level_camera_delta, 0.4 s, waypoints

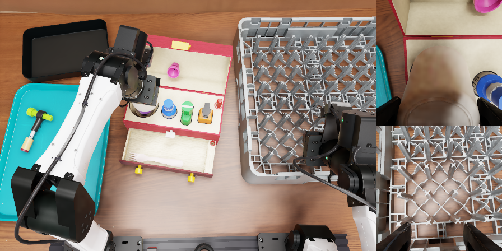R 297 692 211, 2 83 55, 100 0 -4, 41. L -119 729 345, 7 96 28, 99 -2 -16, 62. Camera 907, 1 94 33, 100 -1 0

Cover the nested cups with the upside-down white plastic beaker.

R500500500500500500501 L495525488492499502496
